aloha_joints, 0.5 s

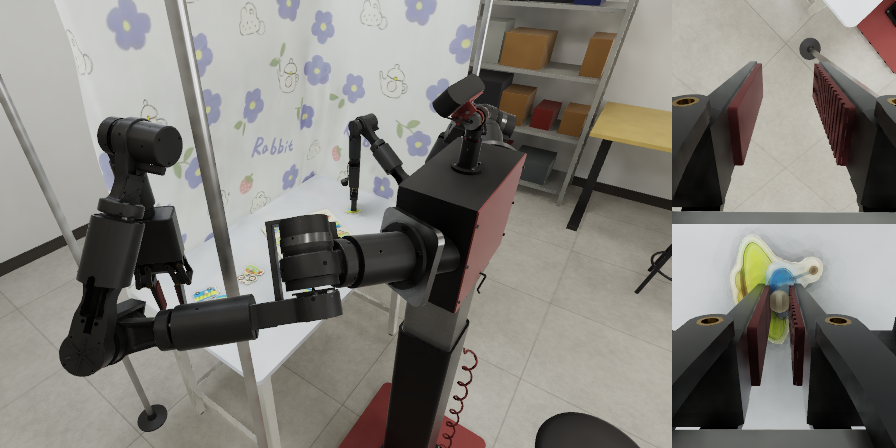R joints -68 87 129 -101 3 123 -44, 493 -420 20, 2 -5 -100, 52 -85 5, 11. L joints 35 32 -99 -112 -108 142 -30, 303 529 341, 3 -2 -100, -71 -71 -1, 31. Camera -304 806 931, 49 -67 -56, -81 -59 0
[0.605, 0.559, -1.727, -1.956, -1.879, 2.477, -0.522, 0.37, -1.191, 1.511, 2.255, -1.770, 0.052, 2.148, -0.769, 0.13]

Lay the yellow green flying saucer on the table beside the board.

[0.605, 0.559, -1.727, -1.956, -1.879, 2.477, -0.522, 0.38, -1.197, 1.514, 2.254, -1.777, 0.047, 2.139, -0.763, 0.38]
